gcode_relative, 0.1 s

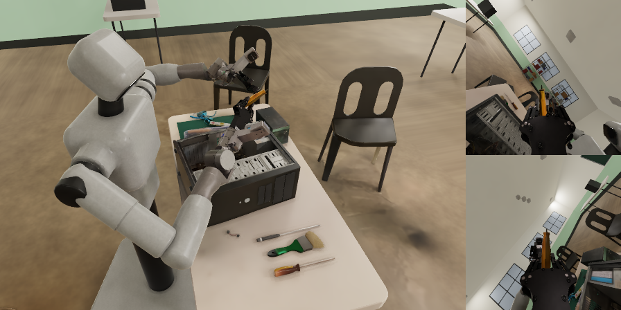R 389 243 393, 30 89 34, 54 14 -83, 23. L 395 315 426, 61 -78 17, -51 -22 83, 34. Camera 440 -727 959, -9 76 -64, 99 11 -1

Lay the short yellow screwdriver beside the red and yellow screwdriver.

T1 G91 G1 X5.1 Y-9.6 Z-7.0 A-1.5 B-0.3 C-0.6 S0.2
T2 G91 G1 X-4.8 Y10.3 Z-0.6 A0.0 B-0.1 C1.2 S35.0
